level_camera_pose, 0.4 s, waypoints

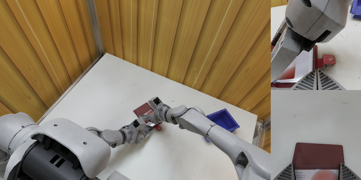R 65 951 514, -39 79 48, 77 0 64, 80. L 85 955 416, 62 65 44, 58 0 -82, 0. Camera 974, 0 81 58, 100 0 0
R516738379461579548577500564080 L521739354562565544558500418000

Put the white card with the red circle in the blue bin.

R512737385461579548577500564077 L521738354562565544558500418000
